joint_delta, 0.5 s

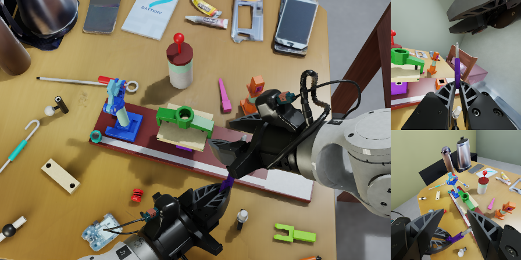R joints -1 -29 -12 -133 108 26 -22, 343 21 247, 35 69 -64, 76 -60 -24, 49. L joints 137 -76 -79 -131 -17 12 -22, 287 13 154, 73 -65 -21, -56 -74 37, 12. Camera 92 42 834, 40 4 -91, 11 -99 0

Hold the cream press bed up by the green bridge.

R570301507694492699588501 L500500500500500500500488
